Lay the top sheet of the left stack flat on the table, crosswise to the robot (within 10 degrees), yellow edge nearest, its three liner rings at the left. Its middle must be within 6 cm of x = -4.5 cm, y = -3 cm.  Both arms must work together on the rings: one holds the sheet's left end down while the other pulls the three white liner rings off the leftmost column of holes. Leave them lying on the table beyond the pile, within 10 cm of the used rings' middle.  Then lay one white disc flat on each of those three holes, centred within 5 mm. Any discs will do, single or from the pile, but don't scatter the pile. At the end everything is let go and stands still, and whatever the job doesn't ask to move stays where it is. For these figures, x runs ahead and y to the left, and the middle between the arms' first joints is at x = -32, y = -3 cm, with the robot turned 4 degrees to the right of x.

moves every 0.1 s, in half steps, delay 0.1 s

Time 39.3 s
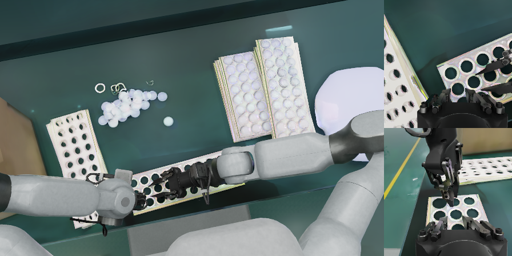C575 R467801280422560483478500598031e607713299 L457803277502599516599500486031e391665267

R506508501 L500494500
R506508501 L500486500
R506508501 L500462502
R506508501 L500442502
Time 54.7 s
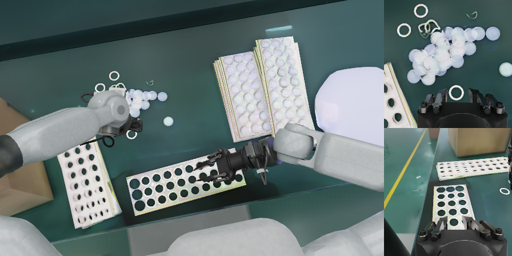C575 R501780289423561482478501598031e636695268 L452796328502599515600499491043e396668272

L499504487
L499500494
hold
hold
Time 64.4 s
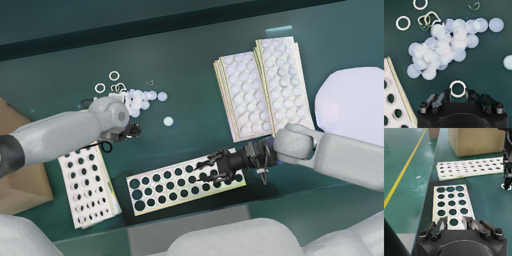C575 R501780289423561482478501598031e636695268 L451798326502599515599500490030e398665273

L501472564508496500490
L504486575508494500490
L503496573508494500490
L503498573508494500490
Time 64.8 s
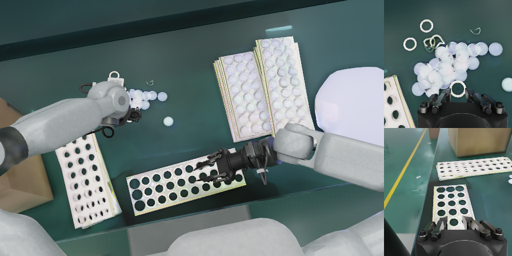C575 R501780289423561482478501598031e636695268 L451794338501598519600500493030e401664275

L503496573508494500490
L505496573509494498490
L505496573507494498490
L501496572506492499490
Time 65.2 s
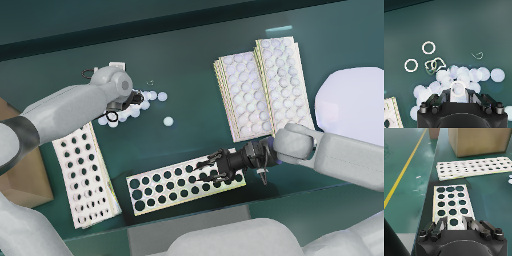C575 R501780289423561482478501598031e636695268 L452794352500597524600500497030e405667280

L502496575508492500490
L504498569508494500490e514534518
L502498544506496499490e500530508
L504508534
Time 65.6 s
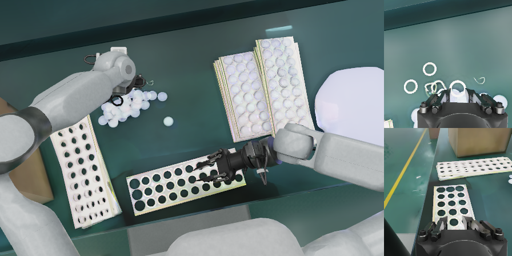C575 R501780289423561482478501598031e636695268 L452794365499596529600501501030e410672284

L502518533502498499490
L503518532504498499490
L501512523
L503512515e497526503
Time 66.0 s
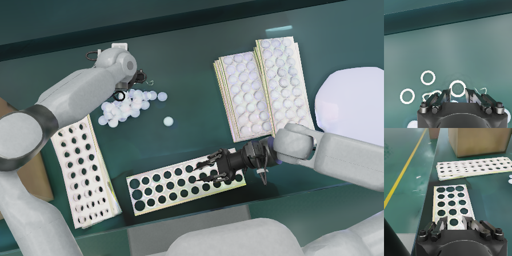C575 R501780289423561482478501598031e636695268 L452797370499595531600501503030e411677286

L502514509e494526501
L503514505
L501510506
L502510507
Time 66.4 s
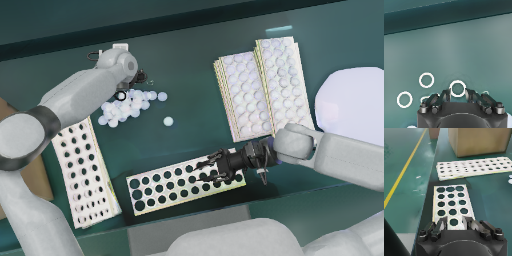C575 R501780289423561482478501598031e636695268 L452800372499595531600501503030e411681287

L505512505
L503510505
L501504504502498499515
L501498502502498499515
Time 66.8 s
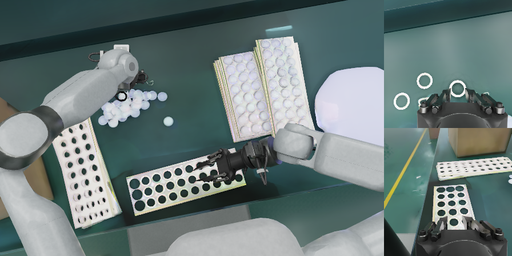C575 R501780289423561482478501598031e636695268 L452803372499595531600500503031e412683287

L502498500500500500511
hold
hold
hold
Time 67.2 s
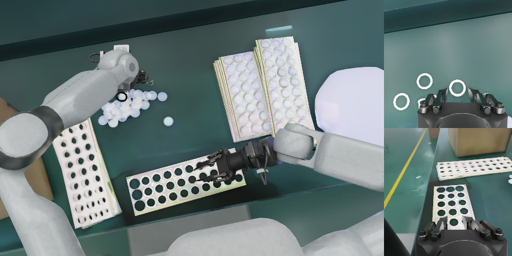C575 R501780289423561482478501598031e636695268 L452803373499595532600500503043e412683287

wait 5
L500484500
L500468500
L509454496500512500500
L514450491500522500500
L519468488500530500500
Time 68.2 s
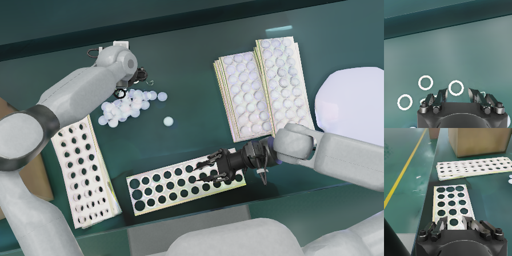C575 R501780289423561482478501598031e636695268 L453796372500595531600500498043e411679286

L522488485498534500500
L523500481498536501500
L521502482498536501500e523466506
L521502482498536501500e531460508
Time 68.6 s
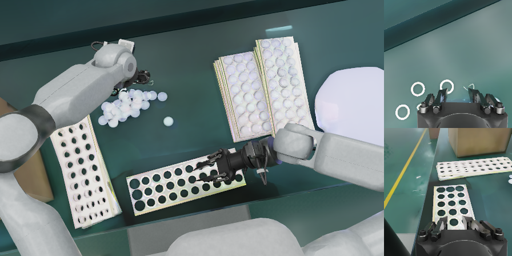C575 R501780289423561482478501598031e636695268 L459793369509595529596500472043e411675285

L514500487499536504500
L516500485500534502500
L519502482498534501500e531474508
L520500484498536501500e539468509
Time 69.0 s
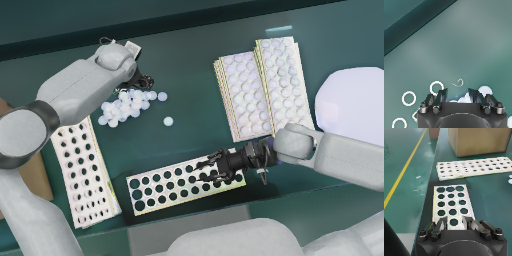C575 R501780289423561482478501598031e636695268 L464793366516596525585500448043e415670286

L515500487499536504500
L513500489500534502500
L520500486500536502500
L522506487500528502500
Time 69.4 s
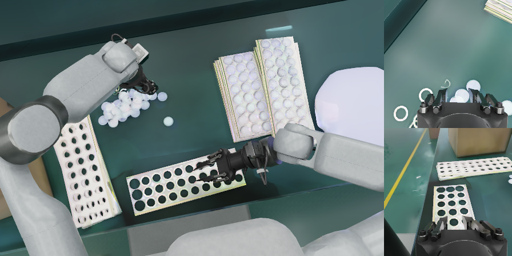C575 R501780289423561482478501598031e636695268 L468793363521596519568500427043e421666288

L522510487500518500500
L518512486500512500500
L514512485500510502500
L512510486498508501500
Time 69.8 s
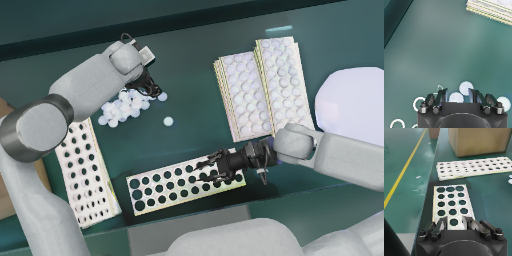C575 R501780289423561482478501598031e636695268 L472794361522596517558501419043e424666289

L509510490
L508512492
L508512492
L511512488
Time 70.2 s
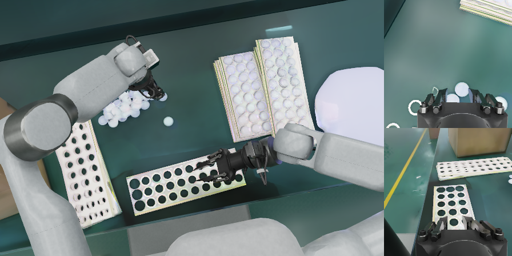C575 R501780289423561482478501598031e636695268 L474796359522596516557500418043e425666289

L513512489
L508508492
L503504495
L501504496
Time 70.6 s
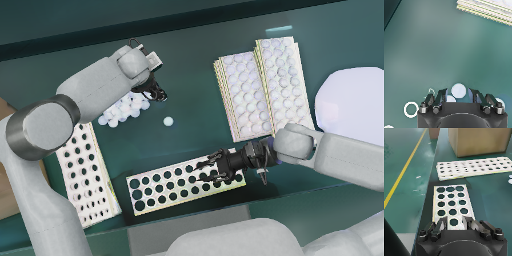C575 R501780289423561482478501598031e636695268 L476797358522596515556500417043e426667290

L501504496
L501504496
hold
hold
hold
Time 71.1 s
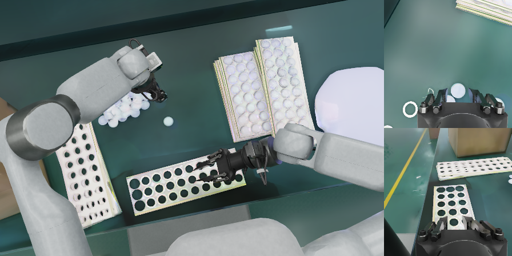C575 R501780289423561482478501598031e636695268 L476797358522596515556500417043e426668290

hold
L499512498
L495524495
L493530494
L492530498
L495520503
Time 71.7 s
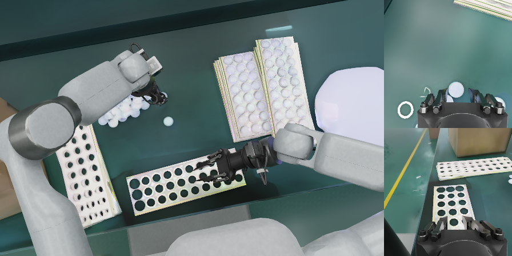C575 R501780289423561482478501598031e636695268 L476802357523596515556500417043e425670290

L495510503
L499502504
L498502501
L498502501500500500478e492508500
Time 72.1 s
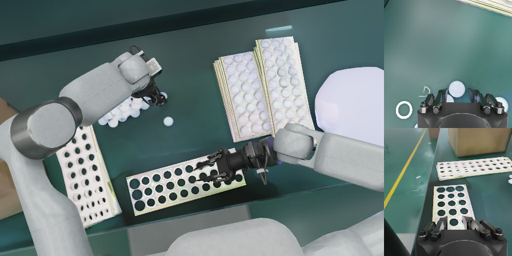C575 R501780289423561482478501598031e636695268 L475804357523596515556500417043e425671291

L498502501500500500478e492508500
L498502501500500500485
L495502503500500502492
L496502501500500502492
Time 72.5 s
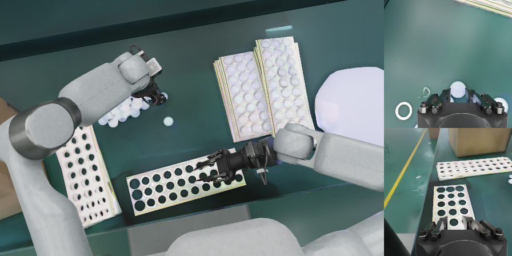C575 R501780289423561482478501598031e636695268 L476804357523596515556500417030e425672291

L498502500500500500492
L498494500
L498486500
L500462498
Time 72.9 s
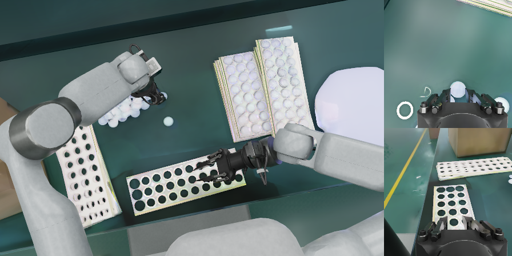C575 R501780289423561482478501598031e636695268 L475804357523596515556500417030e425671291

L501438502
L505454505
L506480501
L505496497
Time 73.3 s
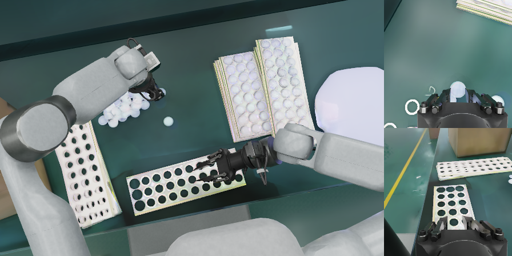C575 R501780289423561482478501598031e636695268 L475796358522596515556500417030e424667289

L504496499
L504496501
L502496500
L502496500
L502496500
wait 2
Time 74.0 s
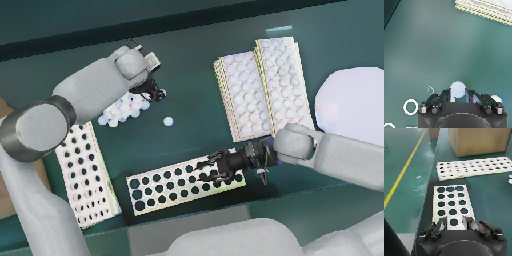C575 R501780289423561482478501598031e636695268 L475796357523596515556500417030e423666289

hold
L496500485500494500490
L491498469500488500490
L488498448500484500490
L487498435500480500490
L485500426498478500490e473468475
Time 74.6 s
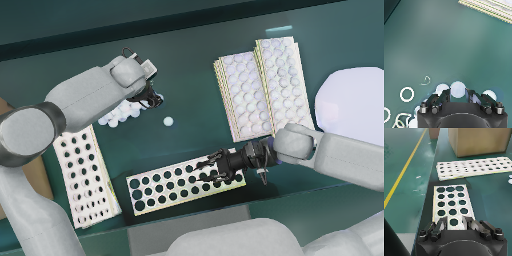C575 R501780289423561482478501598031e636695268 L472795351521596518565501424030e418664286

L487500425498480500490e481464475
L481500427500480502490
L481500425498478501490
L483500426498478500490
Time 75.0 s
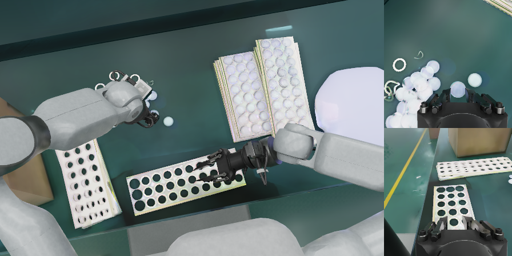C575 R501780289423561482478501598031e636695268 L469795337517596521577500436030e412658280

L483500428500478500490
L481500425498478500490e487474476
L485500426498478500490e489474479
L478500429500478502490
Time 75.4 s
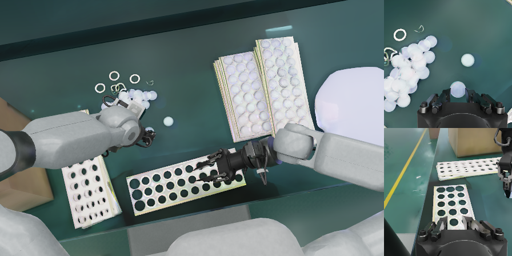C575 R501780289423561482478501598031e636695268 L466794323514596524587500450030e406654275

L481500425498478500490
L483500428498478500490
L483500428500478500490
L481500425500478500490
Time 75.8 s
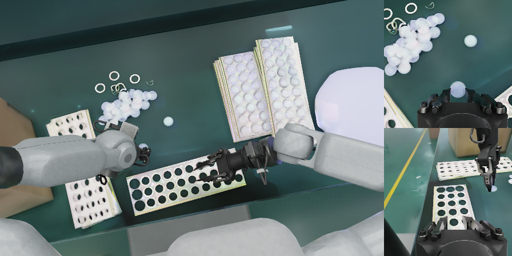C575 R501780289423561482478501598031e636695268 L462794310510596526594500466030e402652270

L481500425498478501490
L483502428498480501490
L486506433498482500490e466520479
L489506454498488500490e471520485
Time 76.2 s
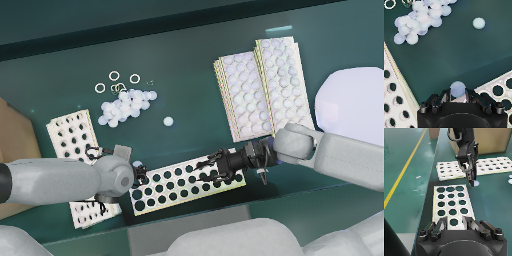C575 R501780289423561482478501598031e636695268 L458794296505596527598500481030e397653266

L494516464
L493522471
L490524467
L492520473498498500490
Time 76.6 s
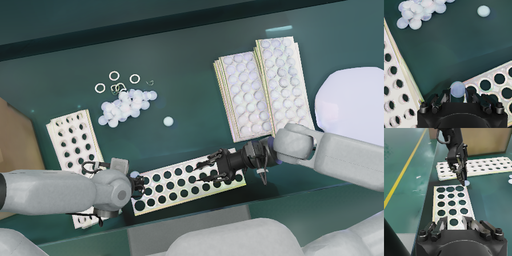C575 R501780289423561482478501598031e636695268 L456796289504596527599500485030e393656264

L494514482
L497514489
L498516493
L497518495
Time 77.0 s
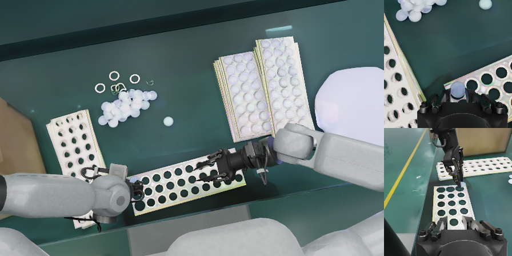C575 R501780289423561482478501598031e636695268 L456799287505596527599499485030e393659265

L497518497
L496518499
L497516497
L496510499500498502515
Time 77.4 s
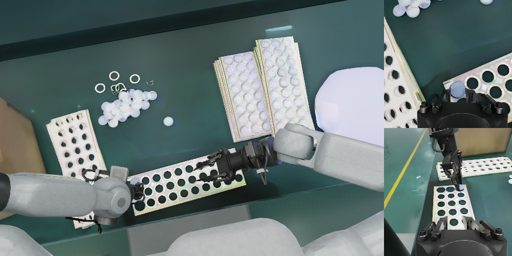C575 R501780289423561482478501598031e636695268 L456802286505596526599499485030e393661267

L496504499500498502515
L498502501502500500511
hold
L499504498
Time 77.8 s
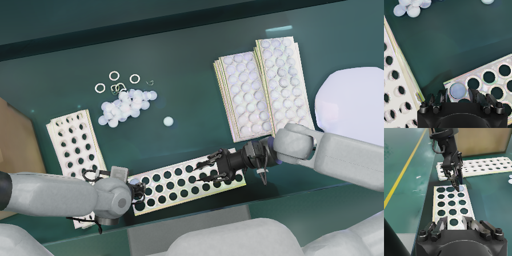C575 R501780289423561482478501598031e636695268 L455802286504596527599500486043e393662267

L499504498
hold
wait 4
L500482502
L500466502
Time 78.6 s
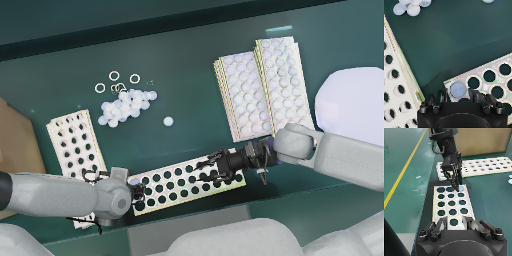C575 R501780289423561482478501598031e636695268 L455803286504596527599500486043e393661267

L503452521500510500500
L509448537500520500500
L509466564502526499500
L510486577502532499500
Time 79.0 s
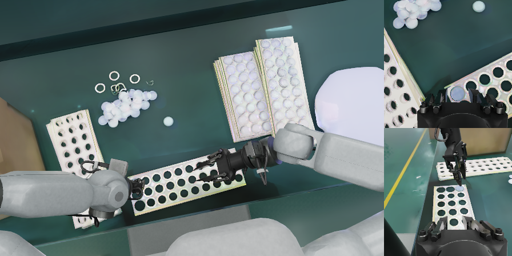C575 R501780289423561482478501598031e636695268 L456795289507597525597499476043e393654263

L507494580504532501500
L507494580504532501500
L508496578502532500500e514504518
L507498580502532500500e518506521
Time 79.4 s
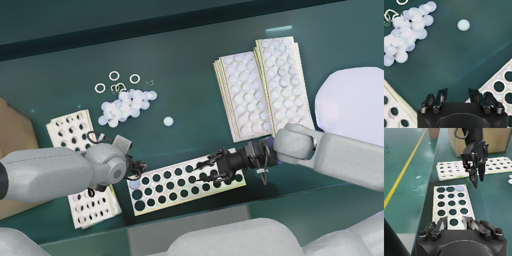C575 R501780289423561482478501598031e636695268 L459794304513596523588499452043e397652265

L510498579502532500500
L508498578502532500500
L508498578502532500500
L506498578501532502500e553492536
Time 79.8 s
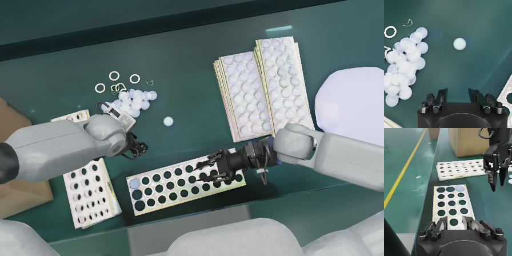C575 R501780289423561482478501598031e636695268 L461794318519596519573499431043e402653270

L508496578502532500500e557494538
L503498579502532500500
L501500579501530502500
L505498580502532500500
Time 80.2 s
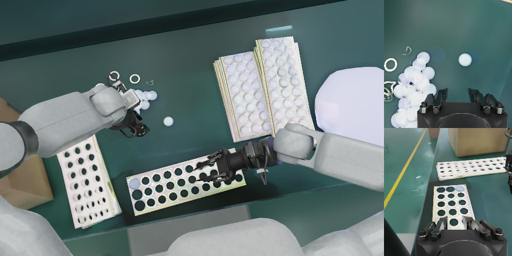C575 R501780289423561482478501598031e636695268 L463794332523596514553499415043e412653278

L507498580502532500500
L502498575502528500500
L502498550502516500500e498536516
L500502543502510500500e487540511
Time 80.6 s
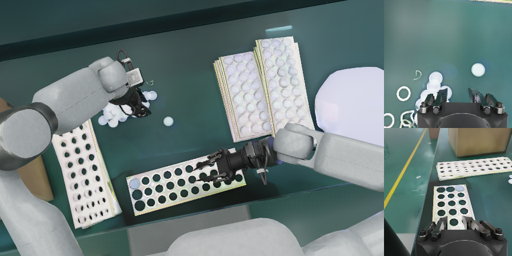C575 R501780289423561482478501598031e636695268 L465793346525596509533500406043e420658284

L509504537500508498500
L509502539502508499500
L507500531500508500500
L503500523e490528506
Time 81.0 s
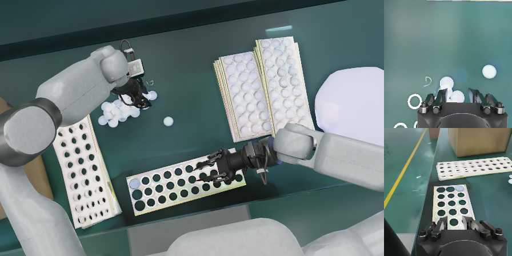C575 R501780289423561482478501598031e636695268 L466794352526596507526500404043e419664286

L501502521e481530502
L506502518
L506502516500502498500
L504502515
